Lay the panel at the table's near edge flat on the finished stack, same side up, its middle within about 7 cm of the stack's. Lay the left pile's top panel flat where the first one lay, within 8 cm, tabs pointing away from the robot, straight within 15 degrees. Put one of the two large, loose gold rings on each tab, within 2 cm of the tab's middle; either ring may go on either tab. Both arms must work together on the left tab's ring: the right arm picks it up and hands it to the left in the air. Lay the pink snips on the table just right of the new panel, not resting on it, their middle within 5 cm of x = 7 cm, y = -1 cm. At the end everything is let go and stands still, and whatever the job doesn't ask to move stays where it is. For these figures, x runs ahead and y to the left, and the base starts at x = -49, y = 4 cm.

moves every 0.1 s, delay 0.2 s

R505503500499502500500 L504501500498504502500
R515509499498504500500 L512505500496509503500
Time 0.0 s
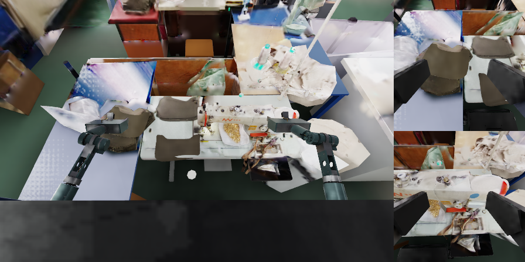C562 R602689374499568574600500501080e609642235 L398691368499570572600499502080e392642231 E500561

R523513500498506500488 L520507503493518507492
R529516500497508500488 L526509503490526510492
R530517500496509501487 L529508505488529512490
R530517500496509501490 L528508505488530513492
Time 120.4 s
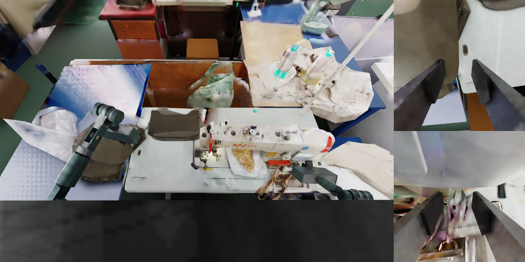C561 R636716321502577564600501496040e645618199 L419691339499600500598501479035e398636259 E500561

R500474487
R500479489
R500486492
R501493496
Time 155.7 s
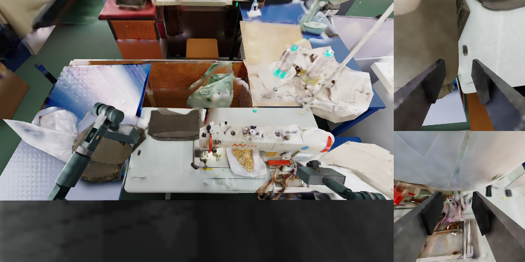C561 R636706318502576564600501496040e644615194 L419691339499600500598501479035e398636259 E500561

hold
R500505501504499499500
R501510503508497499500
R500517506509496500500
R501522508508495500500
R500519509504497499500
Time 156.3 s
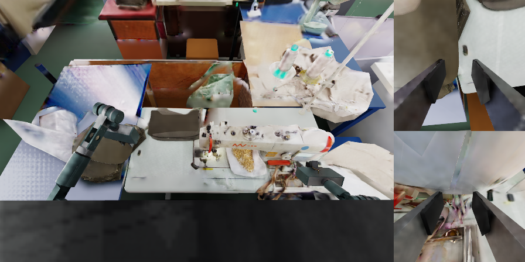C561 R636709320500569572600501499040e646614195 L419691339499600500598501479035e398636259 E500561

R500500500500500500500
R500500500500500500500
R500502502
R500503502
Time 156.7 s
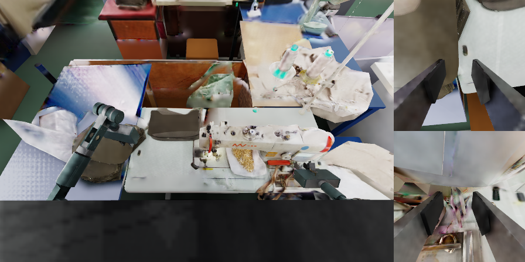C561 R636712321499568573600501500040e649614198 L419691339499600500598501479035e398636259 E500561

hold
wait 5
R500493496
R500485492
R500482490501499500500
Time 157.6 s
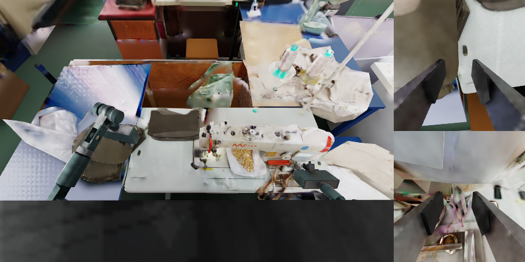C561 R636713321499568574600501500040e649613197 L419691339499600500598501479035e398636259 E500561

R501483490
R501491494
R500498498
hold
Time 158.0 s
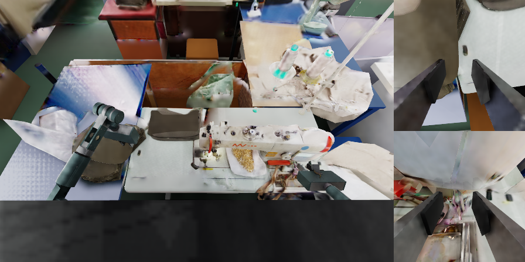C561 R636706317499567575600500502040e650609193 L419691339499600500598501479035e398636259 E500561

hold
R500505503
R500511506500499500500
R500517511e507507519
R500522514
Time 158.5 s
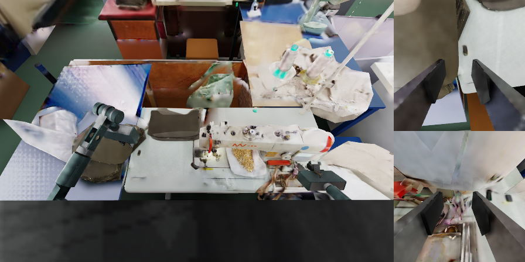C561 R636707318498567575600500502040e651610195 L419691339499600500598501479035e398636259 E500561

R499517512
R499512509
R499509507
R500507505
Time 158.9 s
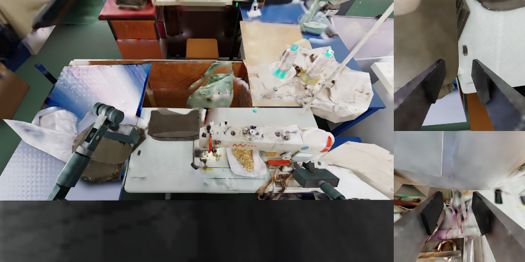C561 R636714323498567575600501502040e652613201 L419691339499600500598501479035e398636259 E500561

R500504502500499500461
R499501501500499500461
R500500500500500500482
hold
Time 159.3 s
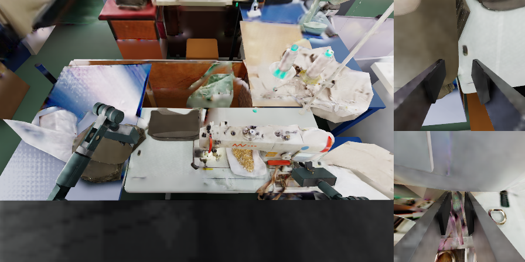C561 R636716324497566575600500503000e652614204 L419691339499600500598501479035e398636259 E500561

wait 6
R500500500500500500539
R500501500500500500539
R500501500500500500522
hold
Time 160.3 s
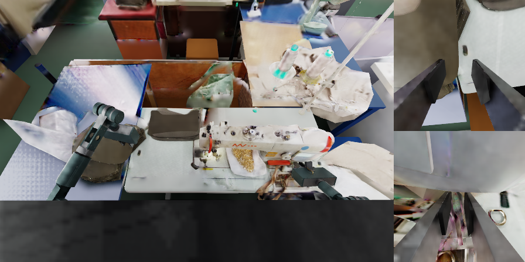C561 R636716324497566575600500503040e653614204 L419691339499600500598501479035e398636259 E500561

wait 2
R499495497
R500490494
R500481487
R500474482
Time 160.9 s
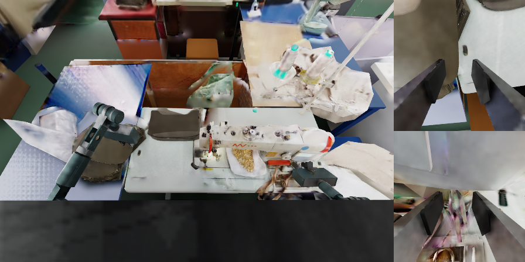C561 R636715323498567575600500503040e652612201 L419691339499600500598501479035e398636259 E500561

R500479485
R500487490
R500494494
R500498498
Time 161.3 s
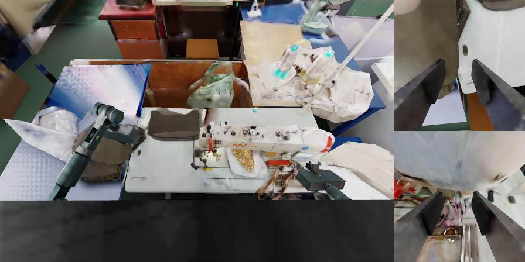C561 R636706317498567575600500503040e652608194 L419691339499600500598501479035e398636259 E500561

hold
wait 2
R500505504496501500500
R500510508493501500500
R500514515492501500500
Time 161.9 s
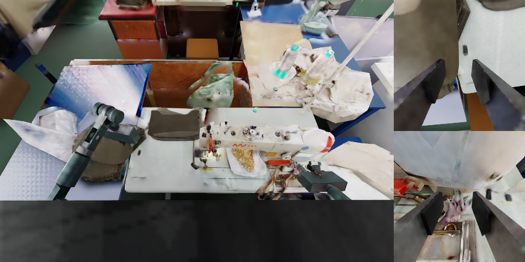C561 R636707316498568573600500503040e652608194 L419691339499600500598501479035e398636259 E500561

R500520517491501500500
R499517515495501500500
R499513511
R499510506
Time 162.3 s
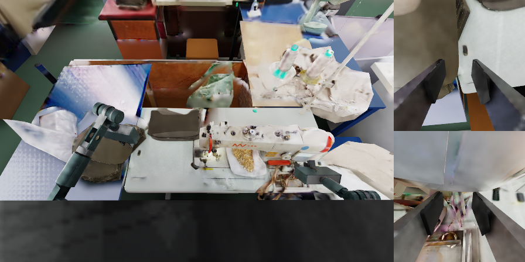C561 R636713322499576565600501501040e650614201 L419691339499600500598501479035e398636259 E500561

R500507504
R500504502500500500461
R500501501500500500461
R500500500500500500483
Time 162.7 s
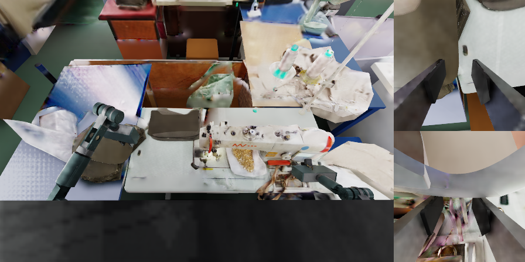C561 R636716324499576565600500501018e649617204 L419691339499600500598501479035e398636259 E500561

hold
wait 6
R500500500500500500539
R500500500500500500539
R500500500500500500522
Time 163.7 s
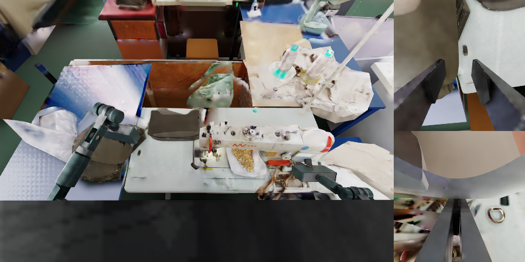C561 R636716324499576565600500501009e649617204 L419691339499600500598501479035e398636259 E500561

hold
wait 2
R500495498
R500490496
R499481491500499500500
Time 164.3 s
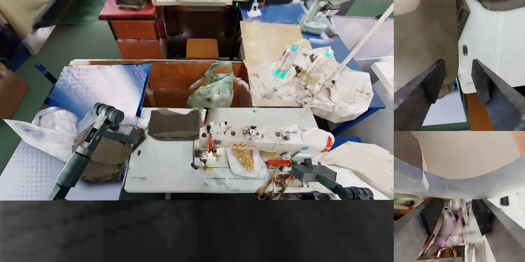C561 R636716324499577564600500501040e650616203 L419691339499600500598501479035e398636259 E500561

R500474487
R501478489
R500485493
R500494496
